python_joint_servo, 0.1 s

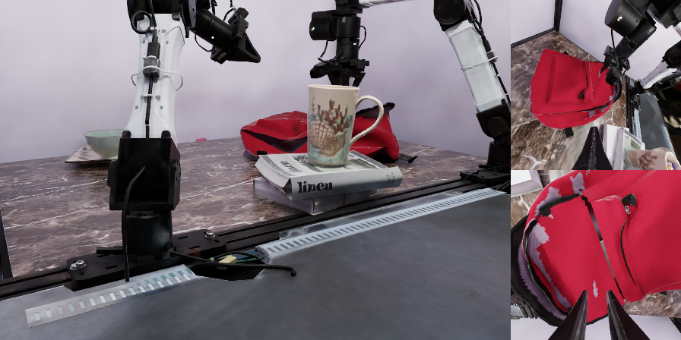R joints 26 116 113 -88 -4 -69, 348 -241 159, -4 7 -100, 100 4 -4, 27. L joints -33 123 123 -48 48 5, 384 5 258, -3 -87 -49, -83 -25 50, 0. Camera -552 563 269, 83 -49 -25, -51 -86 -1
right.servo_j([0.454, 2.022, 1.977, -1.530, -0.062, -1.210])
right.gripper.move(0.027)
left.servo_j([-0.574, 2.154, 2.151, -0.832, 0.839, 0.088])
left.gripper.move(0.000)

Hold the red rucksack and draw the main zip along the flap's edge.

right.servo_j([0.349, 1.828, 1.808, -1.479, -0.159, -1.437])
right.gripper.move(0.028)
left.servo_j([-0.581, 2.151, 2.141, -0.811, 0.829, 0.070])
